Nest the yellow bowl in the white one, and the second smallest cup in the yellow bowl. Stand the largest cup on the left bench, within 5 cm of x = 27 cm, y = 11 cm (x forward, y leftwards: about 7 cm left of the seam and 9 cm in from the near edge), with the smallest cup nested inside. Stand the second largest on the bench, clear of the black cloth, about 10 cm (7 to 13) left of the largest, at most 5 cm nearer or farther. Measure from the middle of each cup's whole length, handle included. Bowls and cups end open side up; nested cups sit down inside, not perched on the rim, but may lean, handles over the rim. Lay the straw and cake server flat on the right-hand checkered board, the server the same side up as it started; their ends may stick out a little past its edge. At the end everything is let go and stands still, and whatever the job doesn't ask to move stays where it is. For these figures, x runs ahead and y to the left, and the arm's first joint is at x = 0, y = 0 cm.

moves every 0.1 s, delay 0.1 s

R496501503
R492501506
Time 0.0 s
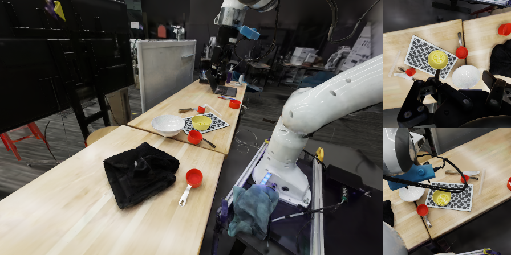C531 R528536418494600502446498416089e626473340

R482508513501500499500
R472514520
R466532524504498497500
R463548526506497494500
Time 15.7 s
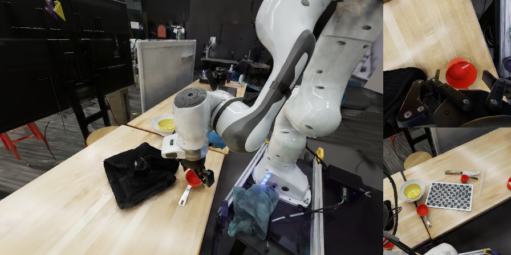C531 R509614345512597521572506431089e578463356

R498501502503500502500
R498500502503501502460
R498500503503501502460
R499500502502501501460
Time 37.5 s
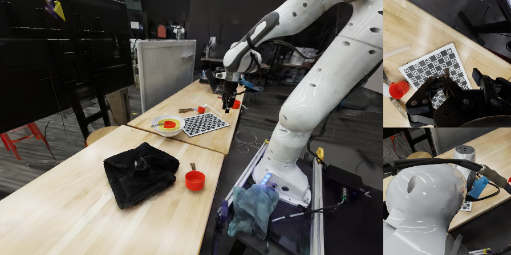C531 R556593457499600493505493400053e599463372

R535505584504541495490
R535505585504541495494
R536505587504539496492
R537506588503537496500
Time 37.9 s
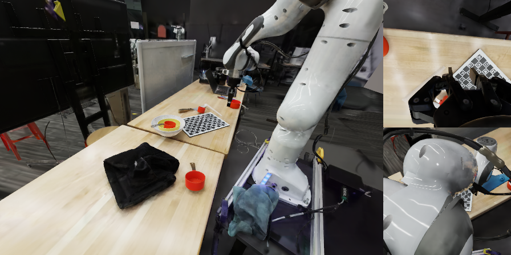C531 R566593481500600498465498406042e589465384

R537507590503532497500
R538507591502529497500
R536509585500522497500
R533509579498517497500
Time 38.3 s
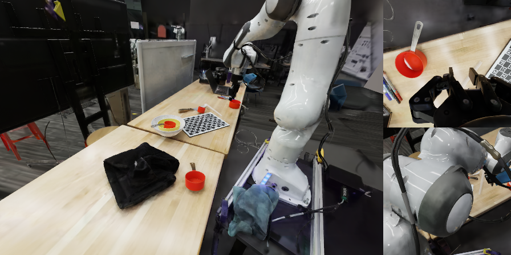C531 R577593508500600504438504422040e579472399

R526514565497512498500
R520518554496508499500
R511522535496505500500
R506522521496503500500
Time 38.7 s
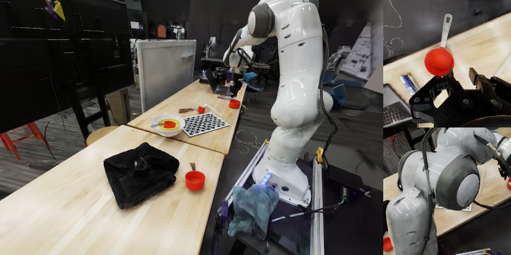C531 R586595527503600505429506430040e573482413

R501516509496501501500
R499509502496501502500
R498503499497501502500
R499500497497501502500
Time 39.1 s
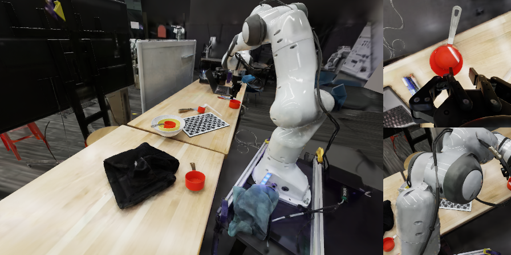C531 R587600531505600505428507431040e572487419

R500500496497501502500
R500501495497501502500
R500501496497501502500
R500501497
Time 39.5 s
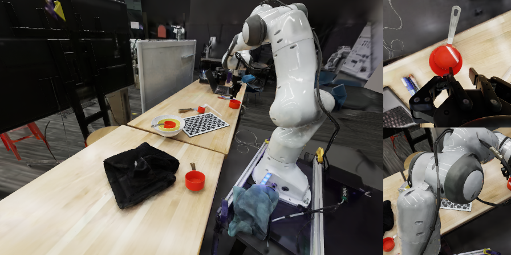C531 R586600531504600503428505431040e572487419

hold
hold
hold
hold
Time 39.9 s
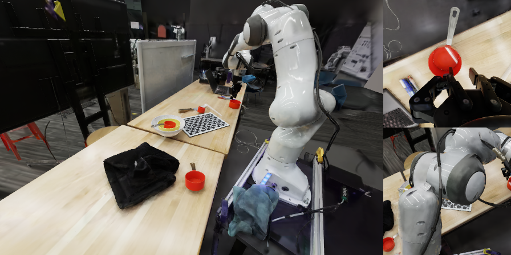C531 R587600531503600502428503431040e573488419

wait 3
R500505497
R500510494
R500521493
R500531493
R501534496
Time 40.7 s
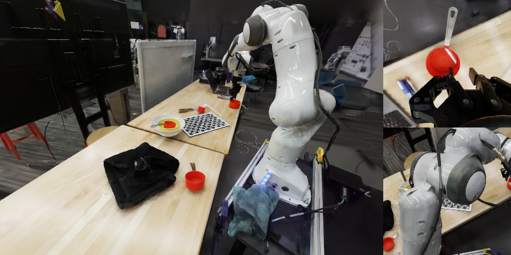C531 R586602529503600500428502431040e573488420

R501532500
R502527502503500500500
R503521503503500500500
R503514503503500500500
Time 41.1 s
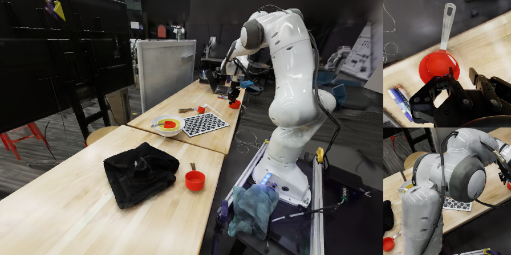C531 R586610528503600499427502431040e572491422

R502508503503499500500
R502505503503499501460
R501503503503499501460
R502503503503499501463
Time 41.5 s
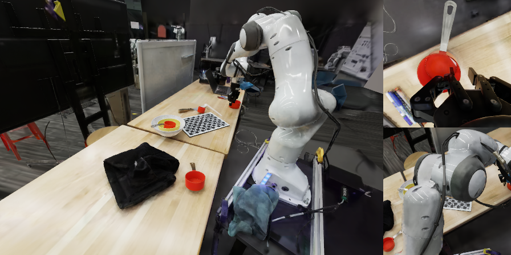C531 R586613528503600499427502432032e571492423

R502503503503499500474
R501504501503499500484
R501504500502499500494
R500503498
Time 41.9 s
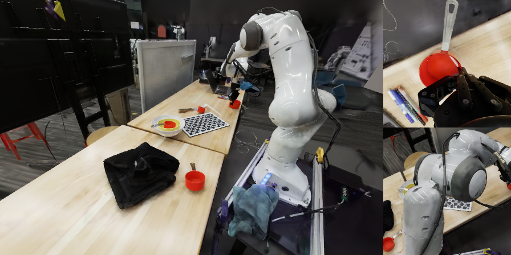C531 R586613530503600502427503431004e572492423

R500503497
R500498497
R500492497
R500480497
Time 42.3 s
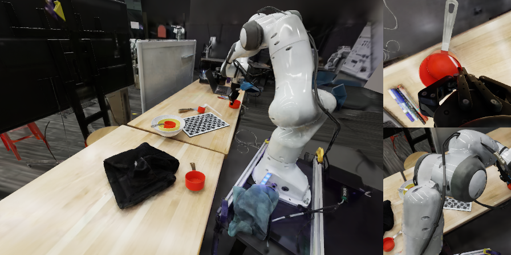C531 R586613530503600503428504431004e572491423

R500468497
R500463497
R501463495
R502471492
R502480491497500498497
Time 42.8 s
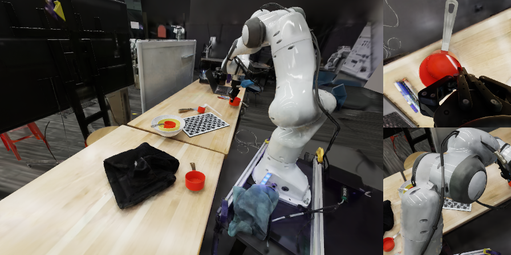C531 R586607531501600505428504431004e573489421

R503486490496500498497
R503489490496500498497
R503489491496500497497
R503489492497500497497
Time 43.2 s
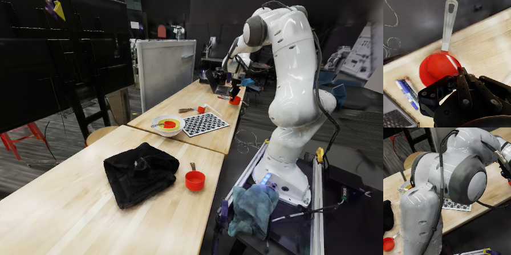C531 R586605531501600504428504431004e573488420

R502489494498501498497
R500491496
R500495498
hold
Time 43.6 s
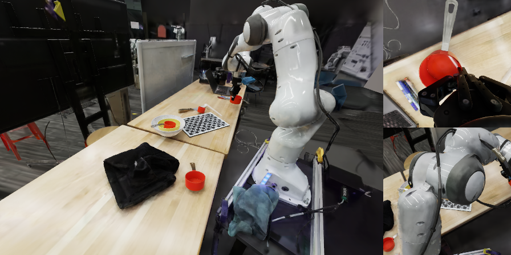C531 R586602529502600502428504431004e573487419

hold
R501502500
R500502500
hold
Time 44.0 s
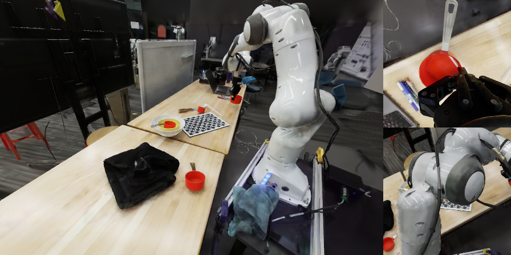C531 R586602529503600502428503431004e573487418

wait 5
R498497498
R497493495
R488492479
R480491464
R469492443
R460493427
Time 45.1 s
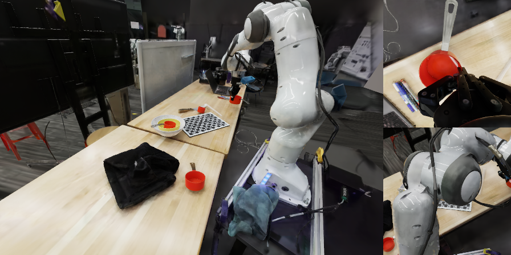C531 R583601524504600501428504431004e572484415

R455494414
R452494407
R452494405501500503497
R453493405501500504497
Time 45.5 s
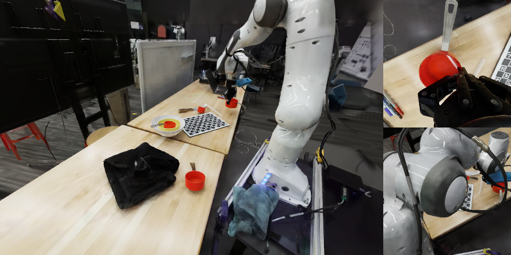C531 R570601501506600500428505431004e574473400

R454492406501500504497
R454491408501500505497
R453491410502500505497
R452490411502500505497
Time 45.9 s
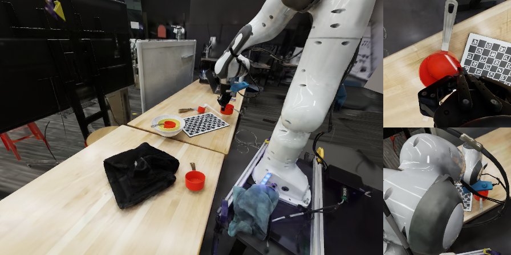C531 R556602473507600499428504430004e584465385

R452490413502501505497
R452490414502501505497
R453491416502501504497
R453492417501501504497
